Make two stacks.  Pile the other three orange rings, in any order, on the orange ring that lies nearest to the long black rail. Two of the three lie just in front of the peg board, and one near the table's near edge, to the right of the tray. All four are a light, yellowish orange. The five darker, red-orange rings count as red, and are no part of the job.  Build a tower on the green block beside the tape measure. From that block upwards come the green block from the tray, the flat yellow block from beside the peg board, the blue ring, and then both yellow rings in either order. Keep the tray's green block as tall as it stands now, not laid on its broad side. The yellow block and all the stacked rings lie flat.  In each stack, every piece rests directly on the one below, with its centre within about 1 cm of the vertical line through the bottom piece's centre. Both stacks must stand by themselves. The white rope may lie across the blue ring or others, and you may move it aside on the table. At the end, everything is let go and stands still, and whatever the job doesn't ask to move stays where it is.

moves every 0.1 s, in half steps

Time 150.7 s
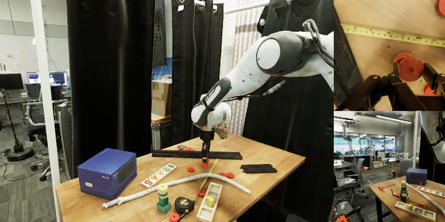C515 R549625464501600499465499407036e583496370

R497508512
R497506510502500500525
R500500508500500500525
R500498504500500500525
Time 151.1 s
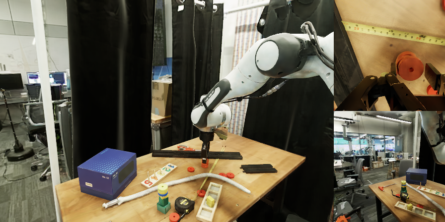C515 R549626465500600500465500406046e583497370

R500496502500500500518
R502472496500500500510
R505448490
R505410490
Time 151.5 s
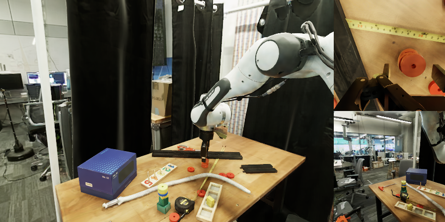C515 R548624467500600502465501406060e583497370

R505378486
R507374482
R507386480494500498500
R507424478494500498500
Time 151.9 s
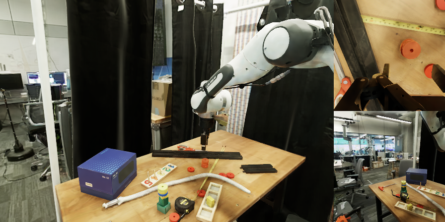C515 R548608469500600503465503406060e584491365

R505460476492500498500
R505484476492500498500
R505494476492500500500
R505494478494500500500
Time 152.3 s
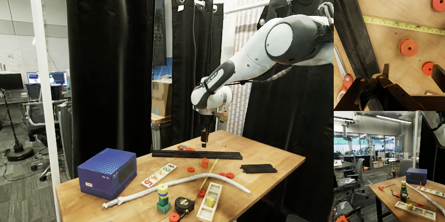C515 R548605468500600503465503406060e585489364

R505494480494500500500
R503494482
R501492486
R499492490
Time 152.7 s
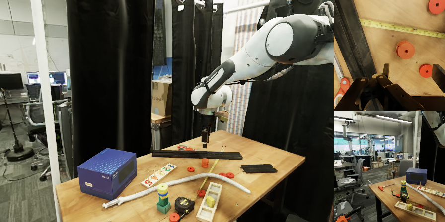C515 R549605466500600500465501406060e585489364

R498492492
R500496494
R500500494
R500502496
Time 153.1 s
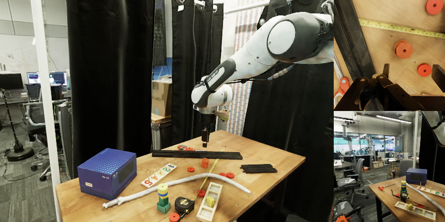C515 R549604466500600500465500406060e585488363

hold
hold
hold
hold
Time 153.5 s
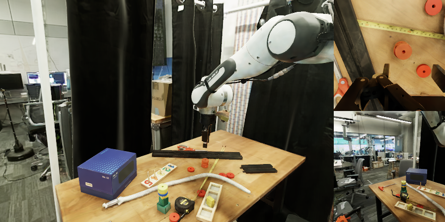C515 R549604465500600500465500406060e585488363

hold
hold
hold
hold
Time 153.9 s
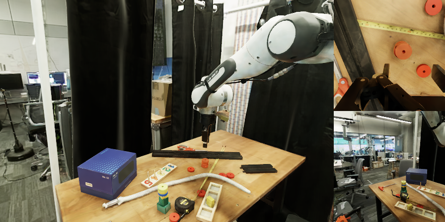C515 R549604465500600500465500406060e585488363

hold
hold
hold
hold
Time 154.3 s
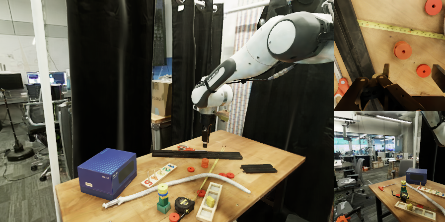C515 R549604465500600500465500406060e585488363

done
